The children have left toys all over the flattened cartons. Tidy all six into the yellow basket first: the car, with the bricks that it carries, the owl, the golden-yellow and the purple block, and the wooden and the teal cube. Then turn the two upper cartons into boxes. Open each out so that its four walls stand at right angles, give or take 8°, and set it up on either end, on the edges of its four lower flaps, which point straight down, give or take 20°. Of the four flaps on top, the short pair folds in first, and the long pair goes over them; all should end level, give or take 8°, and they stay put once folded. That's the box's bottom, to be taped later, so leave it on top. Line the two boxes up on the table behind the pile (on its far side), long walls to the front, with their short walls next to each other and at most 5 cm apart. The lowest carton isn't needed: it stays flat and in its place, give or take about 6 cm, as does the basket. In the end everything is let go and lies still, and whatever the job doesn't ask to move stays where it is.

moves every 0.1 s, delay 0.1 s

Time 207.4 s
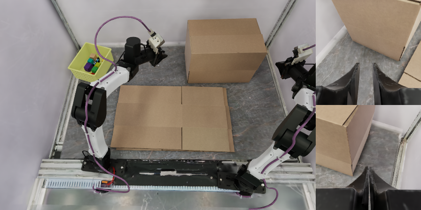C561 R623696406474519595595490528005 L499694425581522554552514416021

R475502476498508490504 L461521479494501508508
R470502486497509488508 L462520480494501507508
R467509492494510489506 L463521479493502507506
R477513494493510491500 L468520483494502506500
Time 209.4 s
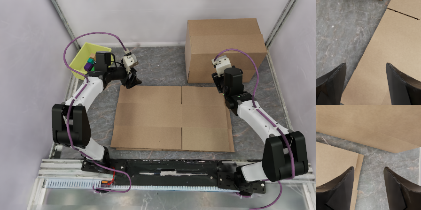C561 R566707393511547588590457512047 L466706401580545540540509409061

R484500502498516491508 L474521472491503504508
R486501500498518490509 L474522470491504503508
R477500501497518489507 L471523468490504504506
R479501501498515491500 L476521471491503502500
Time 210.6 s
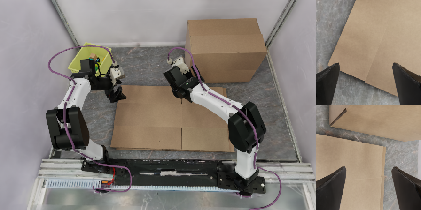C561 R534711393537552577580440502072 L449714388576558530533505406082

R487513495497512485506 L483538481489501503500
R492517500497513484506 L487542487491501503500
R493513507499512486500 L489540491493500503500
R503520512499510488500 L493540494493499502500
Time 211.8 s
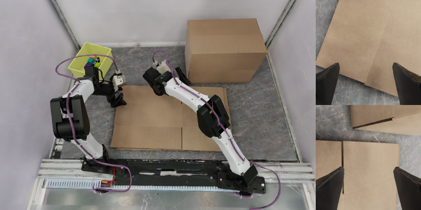C561 R520725399552553567573432497078 L447730389575562525529503404082

R510517509500502492500 L497523490492498500500
R511519508500502492500 L497523490492498500500
R511518508500502492500 L496523489491498500500
R512514508500502493500 L496522489491498500500
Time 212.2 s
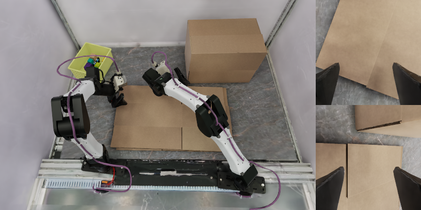C561 R519728401551553568573432498078 L447732390575561526530504405082

R512511507500502493500 L496521488491498500500
R513510505500502493500 L496518487491498500500
R514509505500503493500 L496517487492498500500
R514509504500503493500 L496517486491498500500
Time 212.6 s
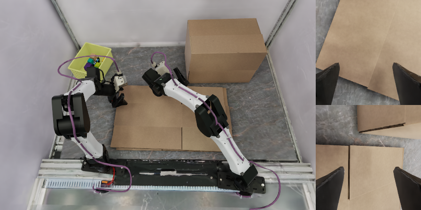C561 R519728401551553568573432499078 L447733390575561526530504405082

R514508504500503493500 L496517486491498500500
R513507504500503494500 L496515487492498500500
R510503503501502495500 L496511490493498500500
R506498502502501496500 L496505493496498500500
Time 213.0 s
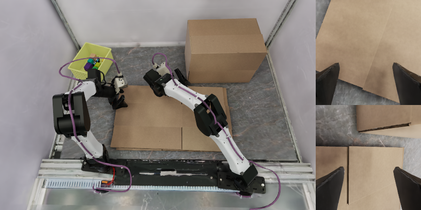C561 R521731402553552567571429499078 L447736388574563523530500405082

R502495500 L496502497
R500496500 L498500498
R499497499
R498497500
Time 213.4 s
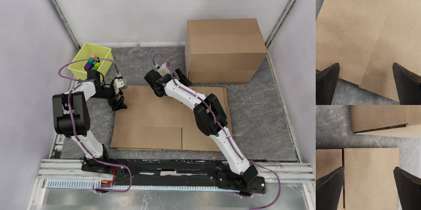C561 R523731403556550567568427497078 L446737387574563523532497405082

R498497500
R498497500
R499497500
R499497500
R499497500
R499497500
R500497500
R500497500
R500497500
R499497500
R499497500
R499497500
R500497500
R499499503
R499501505
R498502506
R497504507500499501500
R496506509
R496507510
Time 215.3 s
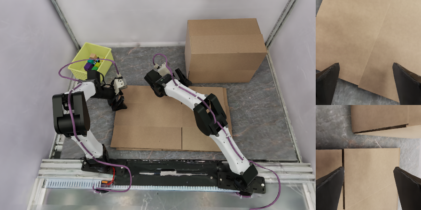C561 R523731403556549567568427497078 L446737387574563523532497405082

R497510509
R498513508
R498518506
R498521505
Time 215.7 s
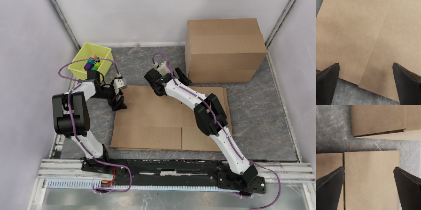C561 R522731404555549568569428496078 L446737387574563523532497405082

R499523504
R500526503
R500529501497499499500
R501532500496499498500
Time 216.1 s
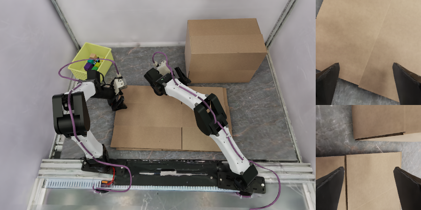C561 R522730405554548569570429495078 L446737387574563523532497405082

R502532500495499498500
R501529501496499499500
R501527501496500499500
R502527500496500498500
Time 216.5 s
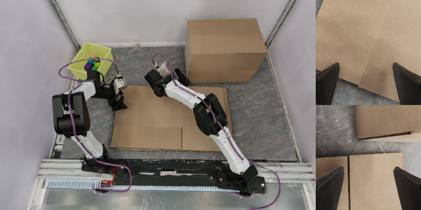C561 R522733405554548569570429495078 L446737387574563523532497405082

R501525500496500498500
R501525500496500498500
R502525500496500498500
R502525500496500498500
R502522499496500498500
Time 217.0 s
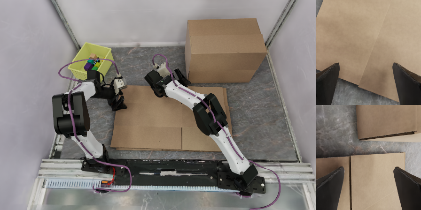C561 R522734406554548569570428495078 L446737387574563523532497405082

R500500500500500500500
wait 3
R504503498497500500500
R509505497495499500500
R514505497495500500500
R519505497495500500500
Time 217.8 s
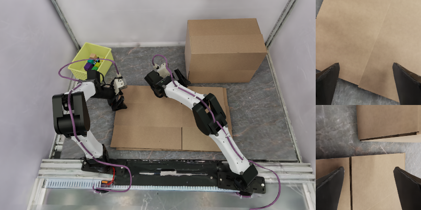C561 R522735406554547570569428495078 L446737387574563523532497405082

R524505497495500500500
R526505496495500500500
R524505496494499499500 L499506500
R516499498497499501500 L498512499
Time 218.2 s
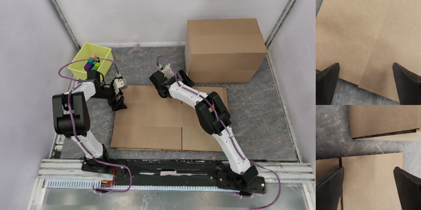C561 R528736405555548568569427495077 L446737387574563523532497405082

R512499497497498500500 L497518498
R512499497496499500500 L496521499
R509484495497500500500 L495523500
R506469495498500502500 L494524500
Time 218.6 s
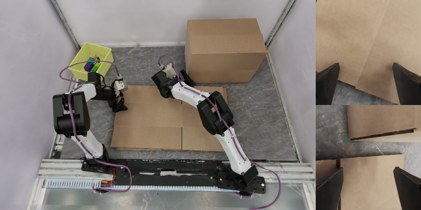C561 R529736406553548570570429495077 L446740386574563523532498405082

R504463494499500502500 L494522500
R501453491500500501500 L494519498
R498445489503500501500 L494514498
R494436483505501501500 L494513497
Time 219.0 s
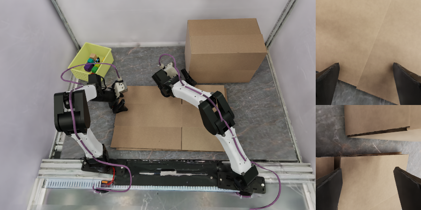C561 R530734404554550568569428499078 L446742386574562524531499405082

R492429479506502501500 L494513497497500501500
R480444478506505500500 L494513497497500501500
R470463479505508498500 L494513497497500501500
R470481481504509497500 L494513497497500501500
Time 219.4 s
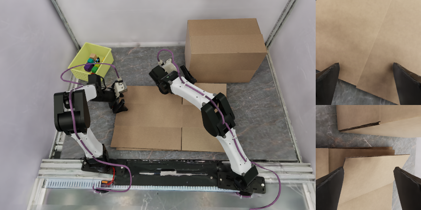C561 R526721401554550567571430496078 L446742387575561524531499405082

R490516487497507490500 L495513497496500503500
R514536490490504484500 L495513497496499504500
R526532498491502483500 L495513497496499504500
R528508507491498487500 L495513497496499504500
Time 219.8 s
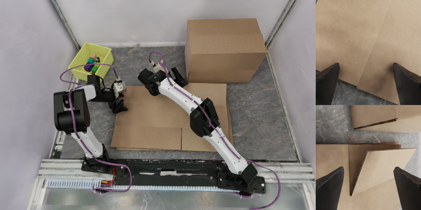C561 R519727399559550564568427495078 L446742387577559524531499405082

R528492513489495489500 L495513497496499505500
R526483514486491488500 L495513497496499505500
R524480512483489488500 L495513497496499505500
R510476498482486487500 L495513497496499505500
